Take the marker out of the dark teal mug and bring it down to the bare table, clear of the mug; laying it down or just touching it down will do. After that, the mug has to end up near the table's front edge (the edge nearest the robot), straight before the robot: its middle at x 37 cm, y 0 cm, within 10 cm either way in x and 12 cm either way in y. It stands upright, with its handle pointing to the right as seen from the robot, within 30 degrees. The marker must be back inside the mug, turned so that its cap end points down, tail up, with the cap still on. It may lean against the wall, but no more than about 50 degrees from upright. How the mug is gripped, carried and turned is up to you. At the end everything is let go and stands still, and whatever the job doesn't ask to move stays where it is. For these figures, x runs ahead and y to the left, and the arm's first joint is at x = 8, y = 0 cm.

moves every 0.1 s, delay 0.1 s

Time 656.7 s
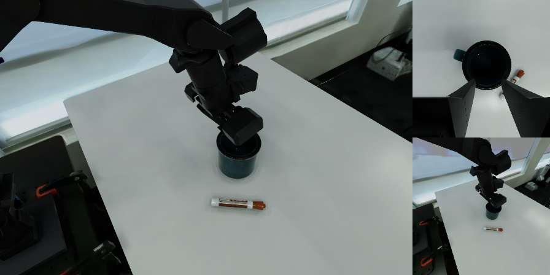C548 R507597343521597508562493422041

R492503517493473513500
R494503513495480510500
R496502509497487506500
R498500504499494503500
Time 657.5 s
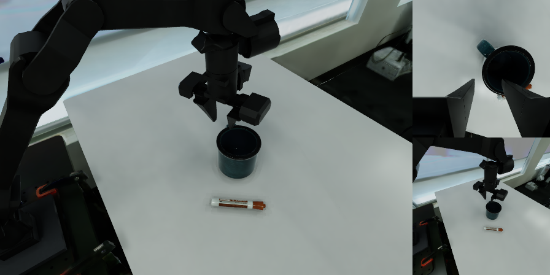C548 R505598348503600504583500444041

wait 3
R500506501
R500513501
R500523501
R501530502
R500529502500500500496
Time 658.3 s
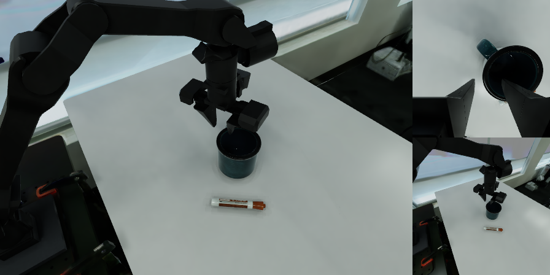C548 R505605348503600504583500445041

R501524502
R501515501500500500492
R501509500
R500504500500500500466
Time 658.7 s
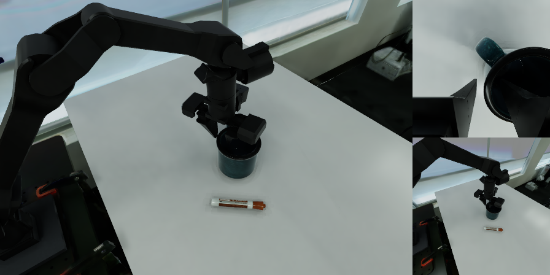C548 R505613349503600504583500445032

R500502500500500500472
R500500500500500500484
R500501500500500500492
R500500500500500500492
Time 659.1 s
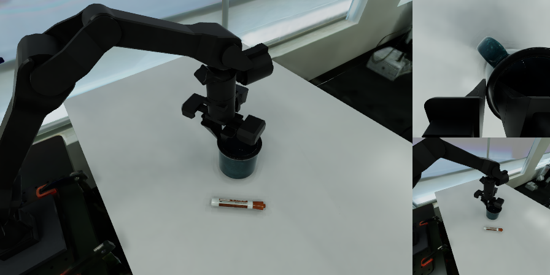C548 R505614349503600505583500445008

R500500500500500500492
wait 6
R500497500
R500493500500501499492
R498489500499506498492
R496486501498511498492
R493484503498520497493
R492483504497527496493
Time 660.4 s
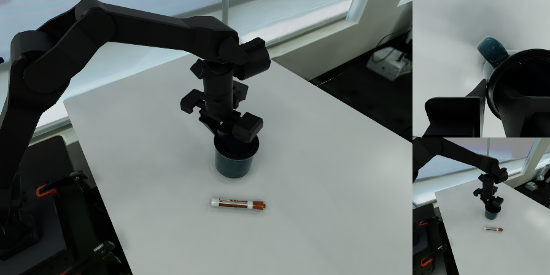C548 R503610349505600502577498436008

R490487503497532497493
R490490503499534497493
R490494502500534498493
R491497499500534500493
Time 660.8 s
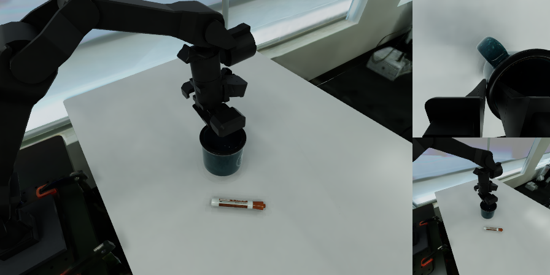C548 R499607350508600495542492410008

R491498498501534501493
R492497497501534500493
R491499495501534500493
R491498494501534500493
